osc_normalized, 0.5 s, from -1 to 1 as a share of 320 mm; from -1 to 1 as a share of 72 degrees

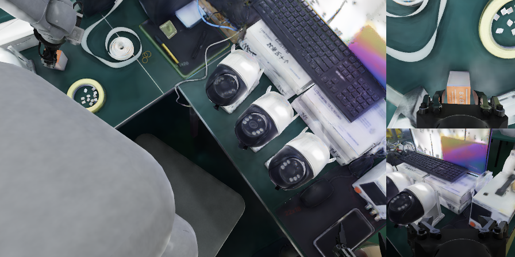R 295 -447 218, 76 32 -57, 37 -93 -2, 89. L 250 507 44, -13 31 -94, -92 -39 -1, 56. Camera 104 -115 1075, 19 13 -97, 57 -82 0

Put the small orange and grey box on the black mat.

[0.000, 0.000, 0.000, 0.000, 0.000, 0.000, -1.00, -0.004, 0.001, -0.002, -0.001, 0.002, 0.001, 0.64]
